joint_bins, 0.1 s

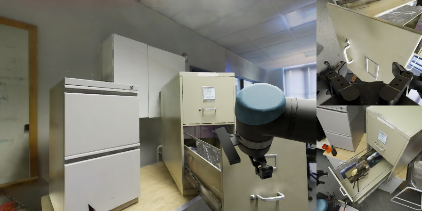R joints -160 -140 130 -89 -144 -35, 193 -1 384, 36 -73 -58, 59 -30 75, 85. Camera -27 518 539, 80 -59 3, -59 -80 -2

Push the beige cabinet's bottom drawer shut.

128 128 128 128 128 128 254
